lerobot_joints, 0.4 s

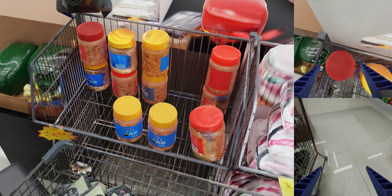R joints 2 -9 2 -121 -13 55 -96, 441 -212 225, 81 14 -56, 17 -98 2, 103. L joints 68 27 44 -139 32 98 -26, -162 552 292, -47 43 -77, 67 74 0, 95. Camera 593 70 792, -50 50 -71, 70 71 0
{"right_j1.pos": 2.3, "right_j2.pos": -8.8, "right_j3.pos": 2.1, "right_j4.pos": -121.1, "right_j5.pos": -12.7, "right_j6.pos": 55.4, "right_j7.pos": -95.7, "right_grip.pos": 100, "left_j1.pos": 68.3, "left_j2.pos": 27.0, "left_j3.pos": 44.2, "left_j4.pos": -138.6, "left_j5.pos": 32.4, "left_j6.pos": 97.6, "left_j7.pos": -25.8, "left_grip.pos": 92}

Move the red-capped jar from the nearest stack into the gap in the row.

{"right_j1.pos": 2.3, "right_j2.pos": -8.8, "right_j3.pos": 2.1, "right_j4.pos": -121.1, "right_j5.pos": -12.7, "right_j6.pos": 55.4, "right_j7.pos": -95.7, "right_grip.pos": 100, "left_j1.pos": 62.6, "left_j2.pos": 31.6, "left_j3.pos": 30.2, "left_j4.pos": -131.3, "left_j5.pos": 21.8, "left_j6.pos": 96.9, "left_j7.pos": -35.3, "left_grip.pos": 93}
